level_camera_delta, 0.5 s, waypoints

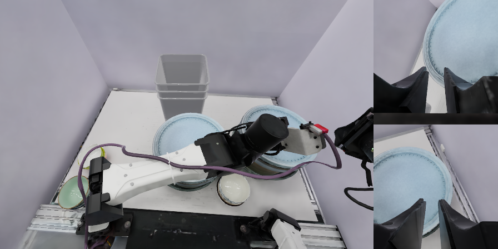R 401 308 200, 40 34 85, 90 1 -43, 16. L 249 372 259, 78 24 58, 33 62 -71, 20. Camera 711, 1 81 58, 100 -1 0

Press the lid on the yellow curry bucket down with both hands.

R561568604493509503499 L493532534427491480494
